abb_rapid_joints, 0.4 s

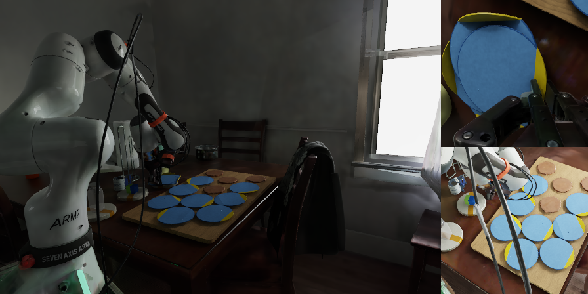R joints 56 40 -28 -104 -120 201 36, 488 403 31, 35 28 -89, -70 -56 -45, 13. Camera -123 -622 437, 69 69 -21, 70 -71 -4
MoveAbsJ [55.6,39.9,-27.9,-104.4,-119.9,200.6,35.9], vmax, fine, tool0;
g_MoveTo 13.3;

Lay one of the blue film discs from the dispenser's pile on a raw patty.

MoveAbsJ [56.6,39.9,-29.4,-103.7,-120.7,202.3,37.4], vmax, fine, tool0;
g_MoveTo 0.4;
